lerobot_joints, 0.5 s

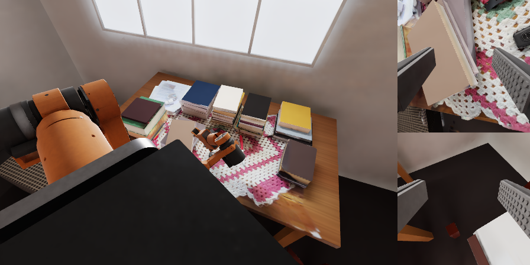R joints 112 -76 -87 -78 18 53 -8, 620 -397 123, 75 0 -66, 1 -100 0, 73. L joints -86 -109 106 -112 60 99 -7, 399 482 153, 22 60 -77, 25 -80 -55, 62. Torso joints 60. Base. Head 50 49. Camera 31 46 868, 42 51 -76, 77 -63 0
{"right_j1.pos": 112.2, "right_j2.pos": -76.2, "right_j3.pos": -87.0, "right_j4.pos": -78.3, "right_j5.pos": 17.5, "right_j6.pos": 53.0, "right_j7.pos": -7.6, "right_grip.pos": 100, "left_j1.pos": -85.9, "left_j2.pos": -109.1, "left_j3.pos": 106.2, "left_j4.pos": -111.7, "left_j5.pos": 60.0, "left_j6.pos": 98.9, "left_j7.pos": -7.1, "left_grip.pos": 85, "t1.pos": 60.0, "forward.pos": 0.0, "left.pos": 0.0, "turn_left.pos": 0.0, "pan.pos": 50.1, "tilt.pos": 48.7}

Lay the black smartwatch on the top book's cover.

{"right_j1.pos": 112.2, "right_j2.pos": -76.2, "right_j3.pos": -87.0, "right_j4.pos": -78.3, "right_j5.pos": 17.5, "right_j6.pos": 53.0, "right_j7.pos": -7.6, "right_grip.pos": 100, "left_j1.pos": -93.2, "left_j2.pos": -108.6, "left_j3.pos": 94.9, "left_j4.pos": -104.2, "left_j5.pos": 48.3, "left_j6.pos": 98.5, "left_j7.pos": -10.7, "left_grip.pos": 89, "t1.pos": 60.0, "forward.pos": 0.0, "left.pos": 0.0, "turn_left.pos": 0.0, "pan.pos": 50.1, "tilt.pos": 48.7}
